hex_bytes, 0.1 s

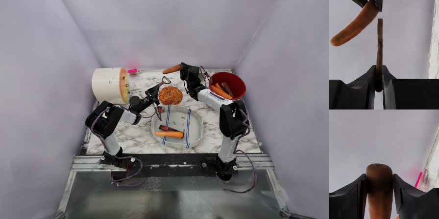R 122 602 659, 0 17 99, -6 98 -17, 39. L -40 653 527, 77 -12 62, 12 99 5, 10. Camera 853, 0 87 49, 100 0 0

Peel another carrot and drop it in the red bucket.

800800800800800800FFF7FF83B885800800800FFF
